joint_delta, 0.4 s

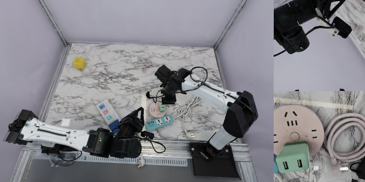R joints 44 100 79 -61 0 -51, 250 -159 116, 10 9 -99, 99 9 11, 62. L joints -96 96 76 -19 -69 82, 105 -20 276, 89 -39 -22, 3 52 -85, 43. Camera -114 -29 872, 47 3 -88, 4 -100 -1

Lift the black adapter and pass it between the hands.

R417593618472501473491 L472505543418420516499
